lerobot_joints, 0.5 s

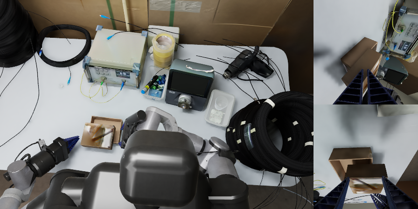R joints -46 -10 51 -101 -42 82 76, 265 152 118, 3 42 -91, -100 5 -1, 64. L joints 36 54 2 -95 145 38 96, 252 362 90, 73 -45 -52, 57 -2 82, 10. Camera 9 -24 1224, 35 2 -93, 6 -100 0
{"right_j1.pos": -45.8, "right_j2.pos": -10.4, "right_j3.pos": 50.7, "right_j4.pos": -101.4, "right_j5.pos": -41.9, "right_j6.pos": 81.8, "right_j7.pos": 76.4, "right_grip.pos": 62, "left_j1.pos": 35.5, "left_j2.pos": 53.9, "left_j3.pos": 2.1, "left_j4.pos": -95.1, "left_j5.pos": 145.4, "left_j6.pos": 37.7, "left_j7.pos": 95.7, "left_grip.pos": 9}

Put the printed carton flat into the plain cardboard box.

{"right_j1.pos": -50.6, "right_j2.pos": -10.5, "right_j3.pos": 55.0, "right_j4.pos": -98.8, "right_j5.pos": -43.9, "right_j6.pos": 78.1, "right_j7.pos": 80.9, "right_grip.pos": 62, "left_j1.pos": 33.6, "left_j2.pos": 57.0, "left_j3.pos": 1.2, "left_j4.pos": -96.1, "left_j5.pos": 142.0, "left_j6.pos": 36.1, "left_j7.pos": 89.0, "left_grip.pos": 0}
